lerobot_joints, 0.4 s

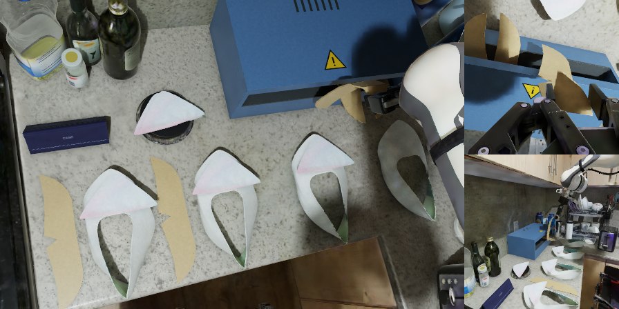R joints -16 5 -9 -115 19 133 -60, 593 -230 321, 32 11 -94, -37 93 -2, 41. Camera 301 203 953, 27 -23 -94, -6 -97 22
{"j1.pos": -16.1, "j2.pos": 5.1, "j3.pos": -9.2, "j4.pos": -115.1, "j5.pos": 19.5, "j6.pos": 133.2, "j7.pos": -60.1, "grip.pos": 47}

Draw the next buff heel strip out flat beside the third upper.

{"j1.pos": -15.1, "j2.pos": 4.4, "j3.pos": -10.4, "j4.pos": -115.3, "j5.pos": 16.7, "j6.pos": 131.6, "j7.pos": -57.6, "grip.pos": 1}
